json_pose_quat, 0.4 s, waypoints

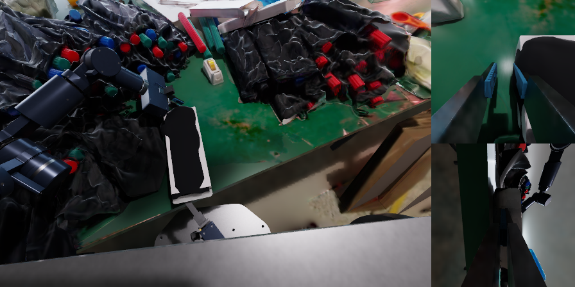R 255 62 21, 83 56 0, 0 0 100, 0. L 631 77 35, 9 -64 -76, -99 -13 -1, 24. Base. Head -6 63. Camera 154 -7 619, 45 -5 -89, -10 -99 0
{"right": {"position": [0.255, 0.062, 0.021], "rotation": [0.333, 0.330, 0.624, 0.625], "gripper": 0.000}, "left": {"position": [0.631, 0.077, 0.035], "rotation": [0.224, 0.703, -0.622, 0.262], "gripper": 0.024}, "base": [0.000, 0.000, 0.000], "head": [-0.098, 1.100]}

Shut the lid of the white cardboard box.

{"right": {"position": [0.276, 0.060, 0.028], "rotation": [0.331, 0.332, 0.625, 0.624]}, "left": {"rotation": [0.229, 0.702, -0.621, 0.262], "gripper": 0.025}, "base": [0.000, 0.000, -0.001], "head": [-0.099, 1.095]}
